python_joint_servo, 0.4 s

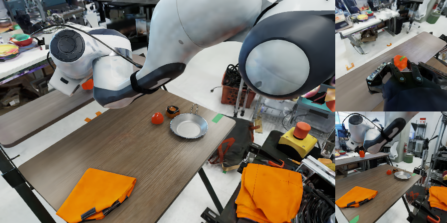R joints 9 70 -3 -50 -58 147 -97, 919 47 175, 64 -41 -65, -53 -85 1, 44. Camera 254 406 586, 50 -60 -62, -77 -64 0
arm.servo_j([0.149, 1.222, -0.053, -0.866, -1.008, 2.568, -1.693])
arm.gripper.move(0.044)

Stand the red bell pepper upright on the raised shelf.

arm.servo_j([0.147, 1.280, -0.040, -0.782, -0.995, 2.577, -1.736])
arm.gripper.move(0.004)
